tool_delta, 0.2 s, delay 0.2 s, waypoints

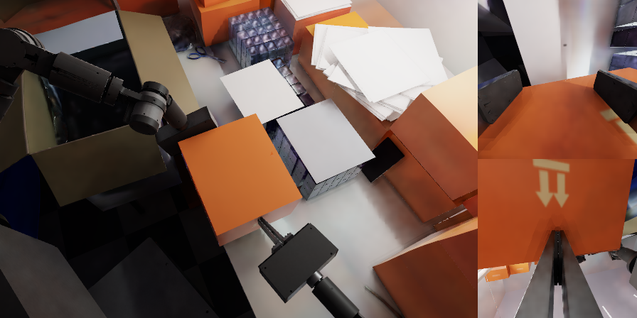R 59 721 202, -62 18 77, -78 0 -63, 0. L -108 815 456, 25 97 5, 91 -25 34, 85. Camera 958, 0 89 46, 100 0 0

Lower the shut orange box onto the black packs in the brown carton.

R489501503499500500500 L500502487500500505501
